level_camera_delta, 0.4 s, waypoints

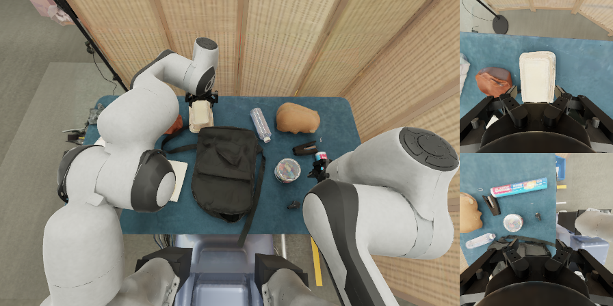R 249 541 86, -2 100 -1, -8 -2 -100, 85. L -130 735 521, -19 98 -2, 97 19 12, 85. Camera 835, 1 93 36, 100 -1 0

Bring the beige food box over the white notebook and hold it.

L498533499500498500500
